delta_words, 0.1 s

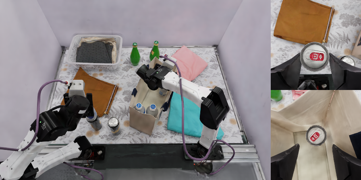R 152 791 541, 46 55 69, 83 0 -55, 61. L -229 696 347, -1 55 84, 100 0 1, 53. Camera 971, -1 86 52, 100 1 0

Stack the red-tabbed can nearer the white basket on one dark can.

R right 2 down 21 near 2 tipaway 2 ccw 2 tipright 2 open 1 L left 1 up 4 near 6 tipnear 2 tipleft 1 open 25
